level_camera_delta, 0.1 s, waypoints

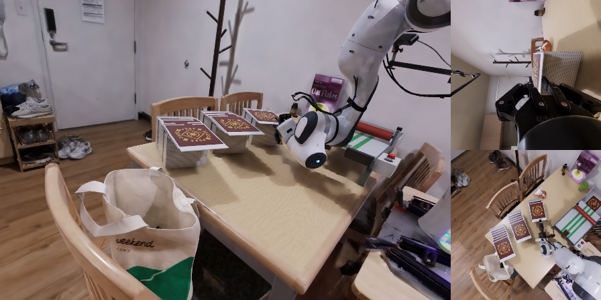R 277 301 1000, -18 -2 98, -1 100 1, 31. Camera 439, 7 42 90, 99 -15 0

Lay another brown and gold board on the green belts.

R493509508498500499499
